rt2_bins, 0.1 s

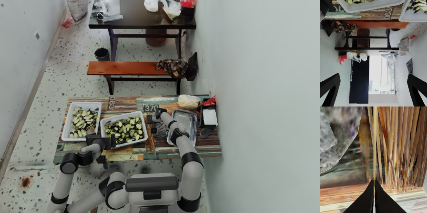R 535 9 24, 21 17 -96, -3 99 17, 1. L 273 243 437, 78 -2 -63, 3 100 1, 89. Camera -85 -16 1310, 51 -3 -86, -5 -100 1

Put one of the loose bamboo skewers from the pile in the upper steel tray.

0 128 127 139 128 129 128 255 128 128 128 128 128 128 2
